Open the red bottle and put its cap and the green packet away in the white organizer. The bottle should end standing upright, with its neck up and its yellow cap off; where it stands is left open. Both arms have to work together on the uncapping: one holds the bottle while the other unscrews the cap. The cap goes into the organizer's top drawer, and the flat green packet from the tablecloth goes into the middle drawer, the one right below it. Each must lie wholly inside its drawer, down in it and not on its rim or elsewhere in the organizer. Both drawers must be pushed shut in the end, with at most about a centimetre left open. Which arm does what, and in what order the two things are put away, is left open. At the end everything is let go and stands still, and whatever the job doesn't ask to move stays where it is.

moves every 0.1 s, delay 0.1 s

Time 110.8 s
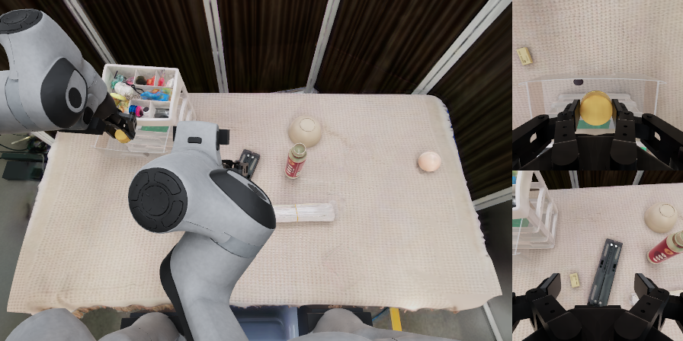C568 R483642309505587550600499492085e547547191 L418656334500600500400500509037e428545225

hold
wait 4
L501508505
L500518510
L499530511
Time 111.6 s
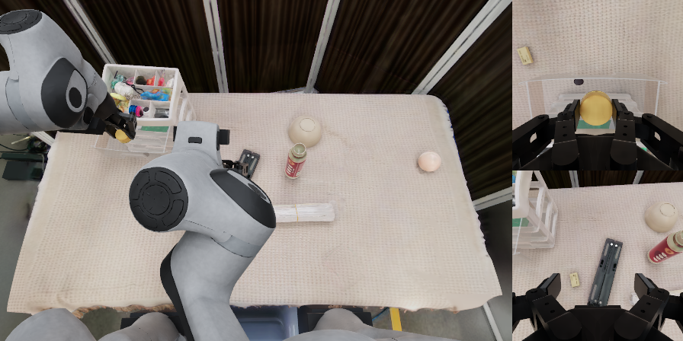C568 R483642309505587550600499492085e547547191 L418656335501600500400501508037e429545226

L497539510
L496542507499501503490
L496542504499501503490
L496535501
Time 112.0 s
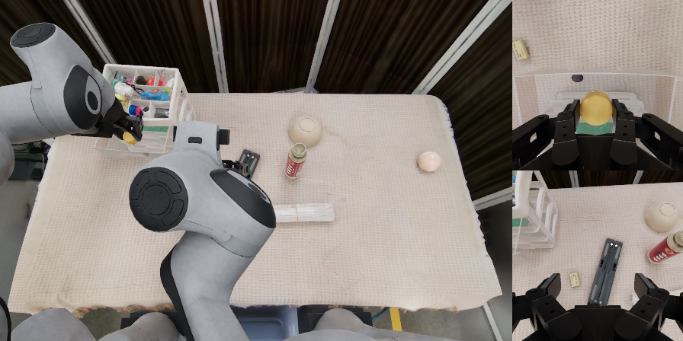C568 R483642309505587550600499492085e547547191 L418666338502600500400501509037e437547234

L497529499
L497519498
L498512497
L499507497500500500540
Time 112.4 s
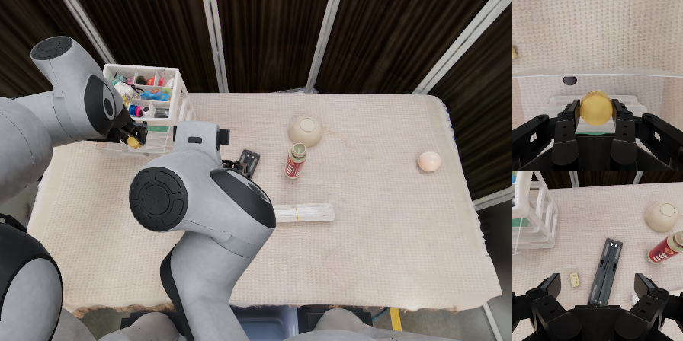C568 R483642309505587550600499492085e547547191 L417672338500600500400500509037e441549239

L500505497500500500540
L500504497500500500540
L500504497500500500540
L500504497500500500531
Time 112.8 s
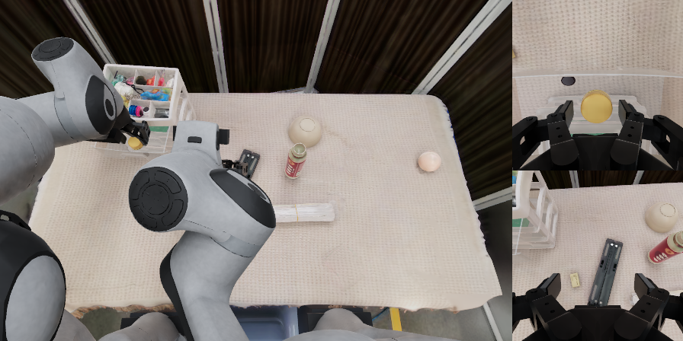C568 R482642309505587550600499492085e547547191 L417672338499600500400499509058e441549239

L500503497500500500522
L500502497500500500513
L501500498500500500505
L501499499
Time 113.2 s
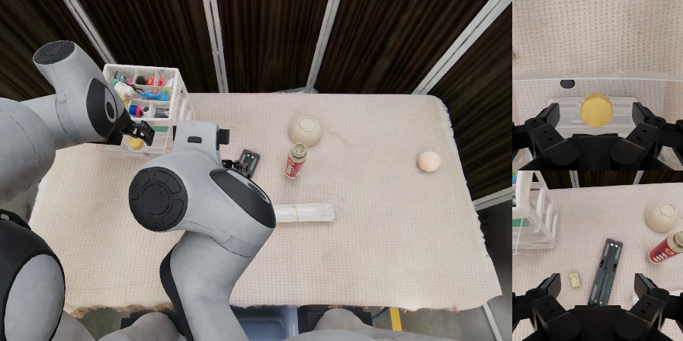C568 R482642309505587550600499492085e547547191 L417674338499600500400500509085e441549239

hold
hold
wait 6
L500487496
L501474493
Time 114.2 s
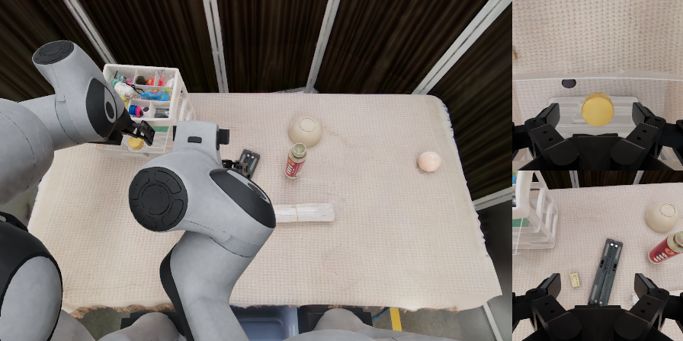C568 R482642309505587550600499492085e547547191 L417673338500600500400500509085e440549238

L503459486
L506449478500499498500
L505457459504498498500
L504470443507498497500
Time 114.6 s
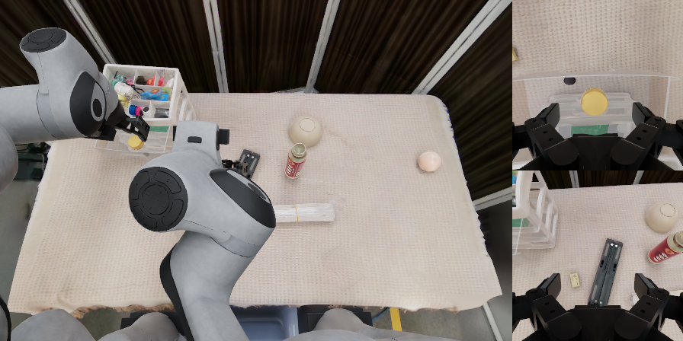C568 R482642309505587550600499492085e547547191 L416661336495600503401495511085e431546227

L505495436508498496500e442498419
L507514438508499495500e458503431
L506532455508499497500
L505546471506499498500
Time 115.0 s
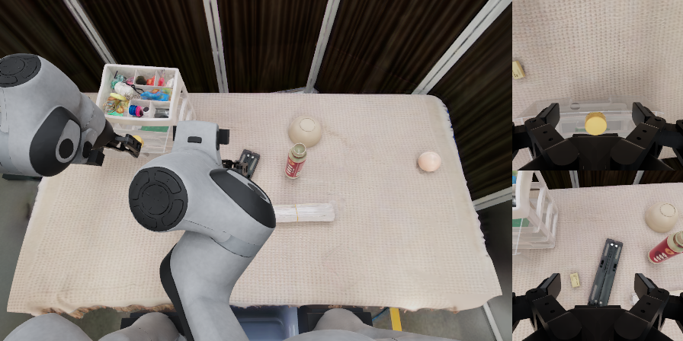C568 R482642309505587550600499492085e547547191 L416662320497599511401496510085e418545211

L504544490504498500500
L501538505502498501500
L497526524505498503500
L497517538508498504500
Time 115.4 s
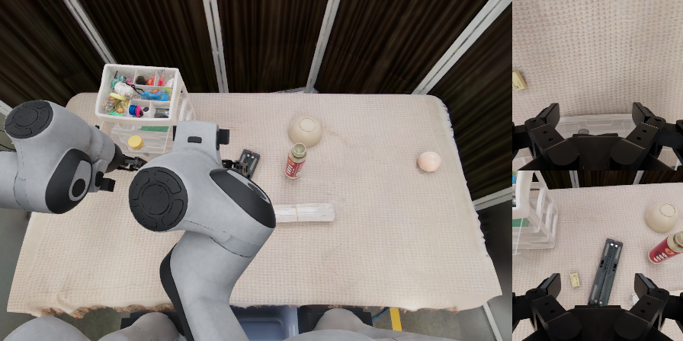C568 R482642309505587550600499492085e547547191 L419671317499599516401497511085e418545210

L498511549515499505500
L498508557520499507500
L496508557520499507500
L495509554519499507500
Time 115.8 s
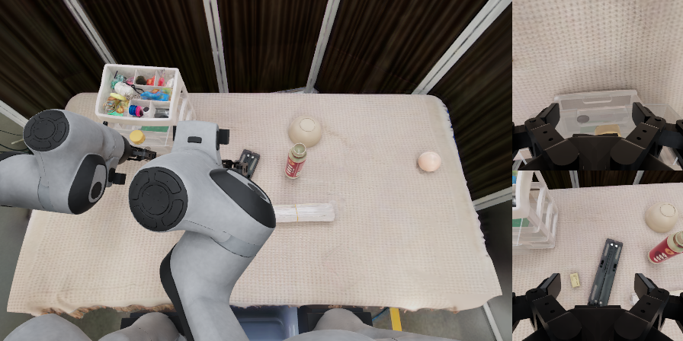C568 R482642309505587550600499492085e547547191 L420672329497594534401492511085e424545220

L495509545513499507500
L493509539507499507500
L491508533503499506500
L489506529501499505500
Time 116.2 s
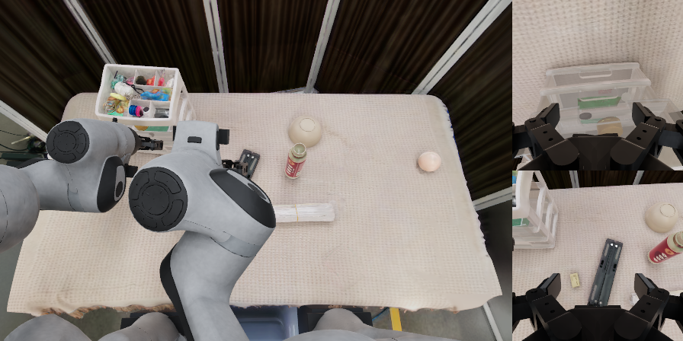C568 R482642309505587550600499492085e547547191 L422673340494588547401488509085e433546230

L488505526500499504500
L488505524500499503500
L489505519
L490506514
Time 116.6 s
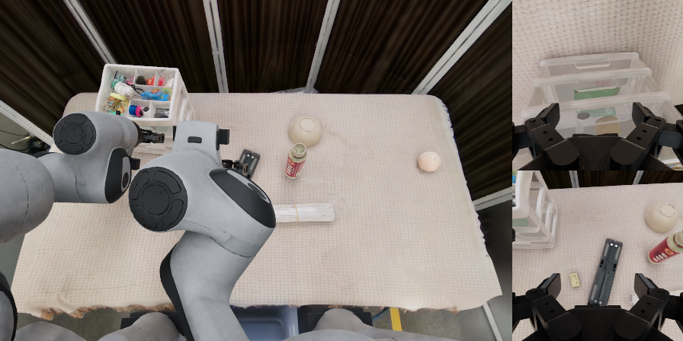C568 R483642309505587550600499492085e547547191 L422673345492587549401486509085e435547234

L490500501496499502500
L490494491494499501500
L489487478491499500500
L491481466489497498500
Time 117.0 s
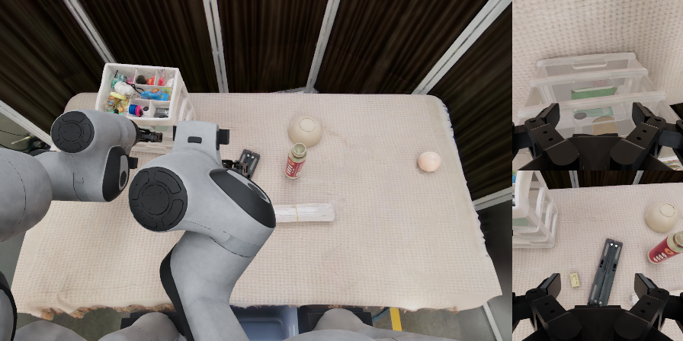C568 R483642309505587550600499492085e547547191 L421672344492588548402485510085e434547233

L493479462490496497500
L494479460490496497500
L496486470493497497500
L495493479495497498500
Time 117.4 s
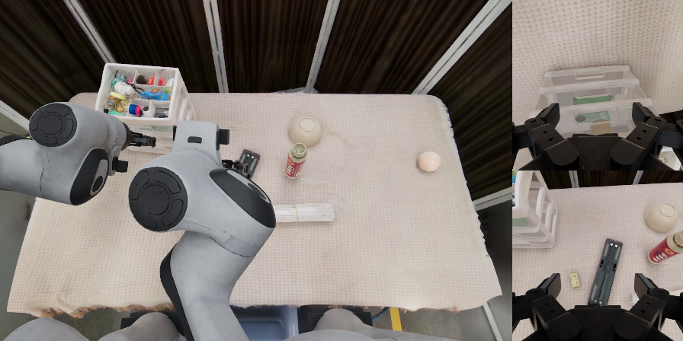C568 R483642309505587550600499492085e547547191 L420666336492591541401487511085e426545221

L495500487496497499500
L494504492496497501500e502500498
L493506494496497501500
L492505496496497501500
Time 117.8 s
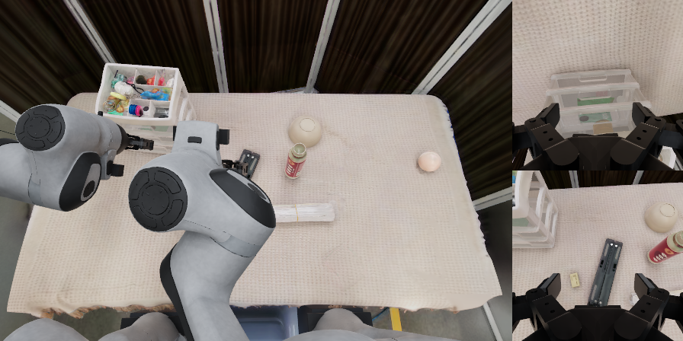C568 R483642309505587550600499492085e547547191 L420664333494591540401489510085e423544215

L494505498496498501500
L496503500497498501500
L498501502
L499500504
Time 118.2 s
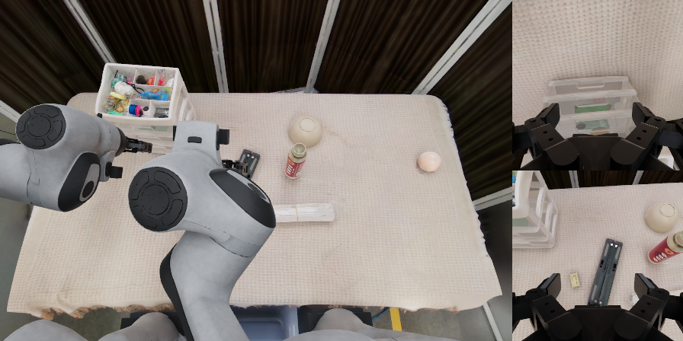C568 R483642309505587550600499492085e547547191 L419665331493593537401489509085e423544215

L499499505
L499500504
L499501502
hold
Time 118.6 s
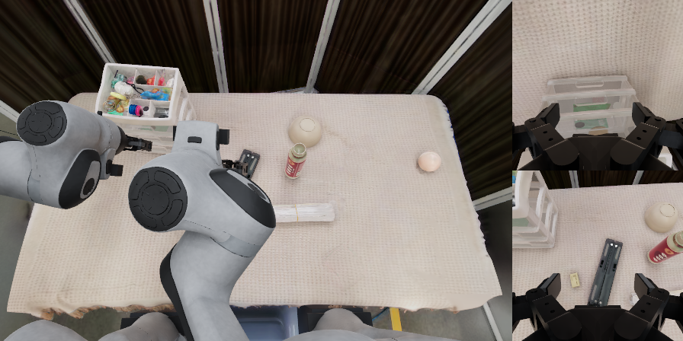C568 R483642309505587550600499492085e547547191 L418665332492593537401488508085e424544216

hold
hold
hold
hold
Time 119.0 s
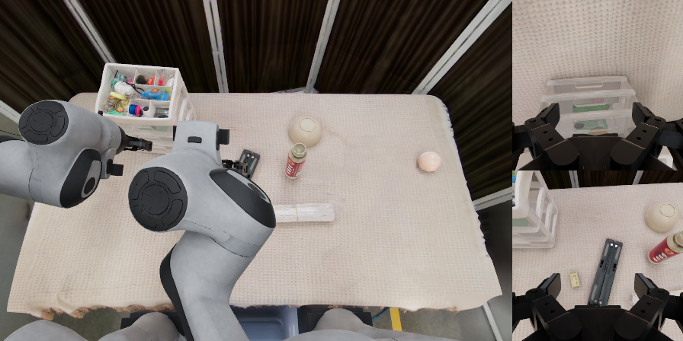C568 R483642309505587550600499492085e547547191 L418666332492593536401488508085e424544216

hold
hold
hold
hold
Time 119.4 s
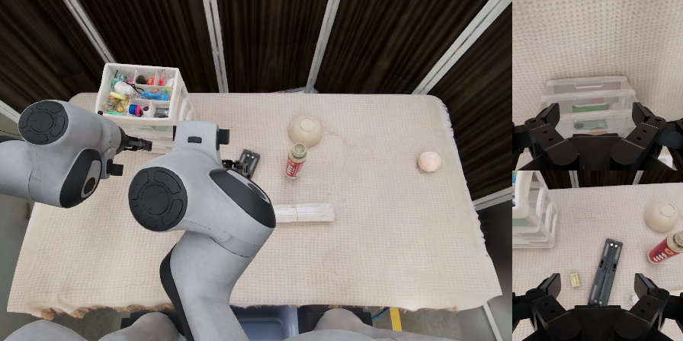C568 R483642309505587550600499492085e547547191 L418666332492593536401488508085e424544216

hold
hold
hold
hold
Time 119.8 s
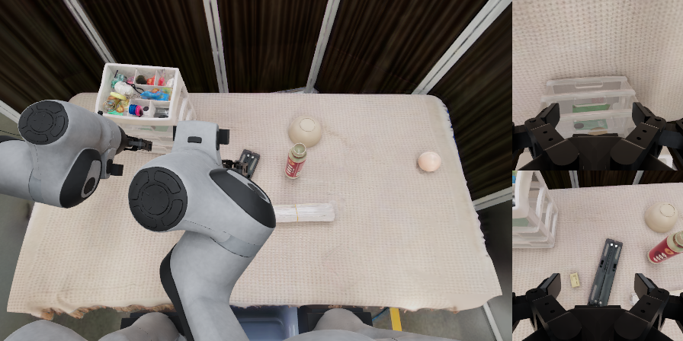C568 R483642309505587550600499492085e547547191 L418666332492593536401488508085e424544216

hold
hold
